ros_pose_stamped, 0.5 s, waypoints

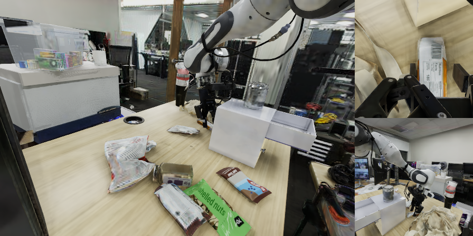R 529 -325 19, -33 20 -92, 52 85 0, 55. Camera 367 389 334, 38 -84 -39, -88 -45 10
pose: {position: {x: 0.5288, y: -0.3250, z: 0.0193}, orientation: {x: -0.265, y: -0.944, z: -0.051, w: 0.190}}
gripper: {position: 0.0545}

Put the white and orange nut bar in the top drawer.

pose: {position: {x: 0.5265, y: -0.3265, z: 0.0144}, orientation: {x: -0.262, y: -0.946, z: -0.047, w: 0.182}}
gripper: {position: 0.0013}
